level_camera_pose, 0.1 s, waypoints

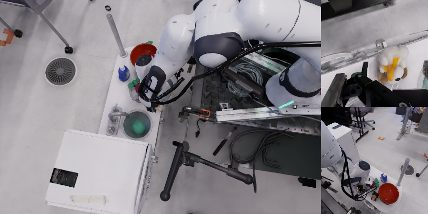R -13 1186 344, 16 95 -26, -44 -17 -88, 83. Camera 1221, 0 96 27, 100 0 0
R497797336516595474456483412083

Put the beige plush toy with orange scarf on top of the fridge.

R497799336516595475456484411083
